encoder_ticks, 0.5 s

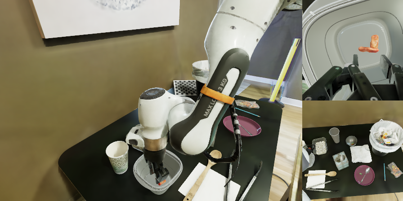R joints 24 40 10 -117 -14 155 -30, 476 336 43, 0 0 -100, -96 28 0, 41. Camera 214 600 562, 63 -62 -47, -72 -70 -4
2326,2501,2157,721,1885,3816,1707,41

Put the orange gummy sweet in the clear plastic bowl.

2236,2317,2227,674,1946,3670,1598,42
